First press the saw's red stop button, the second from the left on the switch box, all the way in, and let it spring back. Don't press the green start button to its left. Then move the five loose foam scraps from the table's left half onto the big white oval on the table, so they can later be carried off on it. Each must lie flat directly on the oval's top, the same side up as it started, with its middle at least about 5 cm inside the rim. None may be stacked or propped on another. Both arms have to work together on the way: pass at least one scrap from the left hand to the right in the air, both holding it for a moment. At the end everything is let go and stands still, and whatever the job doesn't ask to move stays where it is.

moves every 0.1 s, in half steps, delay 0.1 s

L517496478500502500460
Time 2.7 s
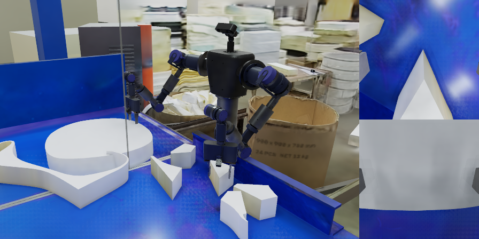C520 R413695779500600499442501581090e456680820 L541695585501600502403500526090e578680626

R506502499 L534494455503506499460
R506502499 L557490425504510498460
L576488402504514498460
L586486394503514499460
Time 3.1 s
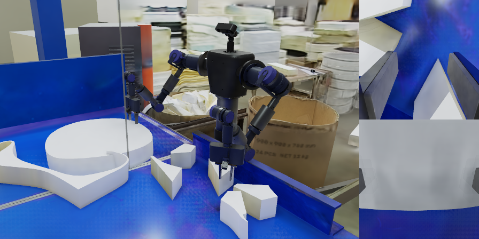C520 R413695779500600499442501581090e456679820 L550693573501600504405500532032e582679616

L589484393503514499477
L591486397504514501500
L594486397504514501500
L601486401504514501500
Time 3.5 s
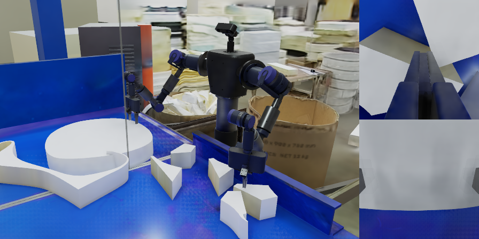C520 R413695779500600499442501581090e456679820 L568690551502600506410499543000e594675597

L604488408503514502500
L611488415503514502500
L618490419505514503500
L623492430504514505500
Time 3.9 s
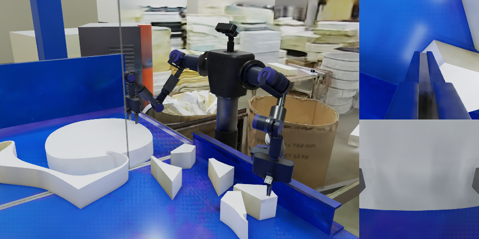C520 R413695779500600499442501581090e456679820 L590688532501600509415496553000e612669583

L625492441503514507500
L631492454503514509500
L635492466503512509500e613468488
L636494482502510508500e613472503
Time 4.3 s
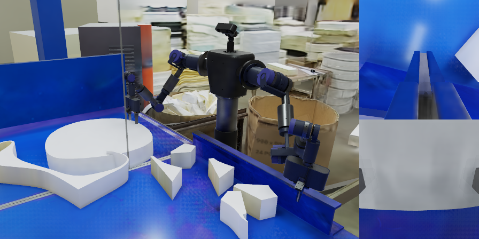C520 R413695779500600499442501581090e456679820 L617686520496599512422489561000e632663577

L641496492501512510500
L640504508501512513500
L637508521503510514500
L630518540502512516500
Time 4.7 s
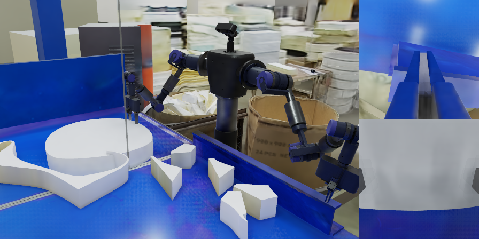C520 R413695779500600499442501581090e456679820 L646686519488598513429482568000e656657581

L622528554500514514500
L593546580499512516500e739406654
L578554604500512514500e694402663
L551562622501512513500
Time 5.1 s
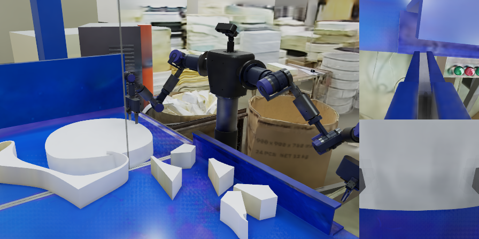C520 R413695779500600499442501581090e456679820 L667694532476596513439474575000e687649602

L521564624498510513500
L499558612498506511500e527512623
L491552602499504509500e519504613
L493538577500502507500
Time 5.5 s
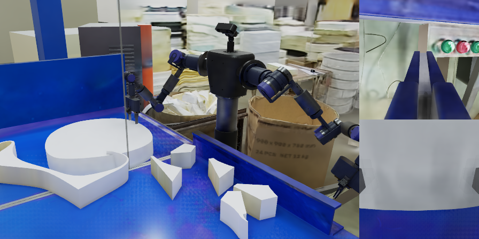C520 R413695779500600499442501581090e456679820 L671706554469594514445470578000e699647628

L494522546
L497512522e515480524
L501502506e518474509
L503498502
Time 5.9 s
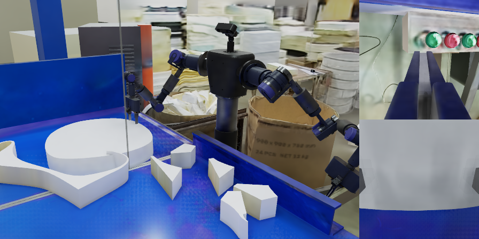C520 R413695779500600499442501581090e456679820 L669711565467593513447470579000e701647640

hold
hold
L487512513499502502500
L471524526497502501500
L453542546497502498500e505492551
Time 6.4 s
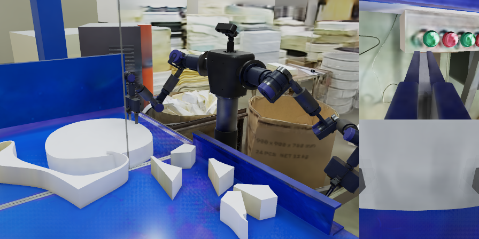C520 R413695779500600499442501581090e456679820 L667713567467593513448470580000e701646643

L438558558495502497500e503492564
L450556554
L460548543498500499500
L475536527e499498528
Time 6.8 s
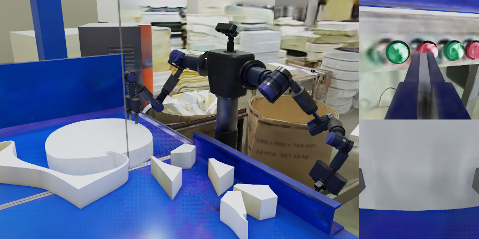C520 R413695779500600499442501581090e456679820 L657723577468594512448472581000e700647652

L487526516e506488513
L496512507
hold
hold
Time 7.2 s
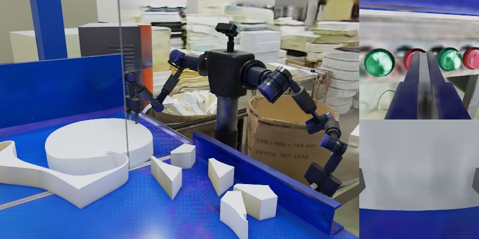C520 R413695779500600499442501581090e456679820 L653728580468594510448473581000e699647655

hold
L500502500
L500504500
L500506500
L500506500e510484499
L500504500e513480499
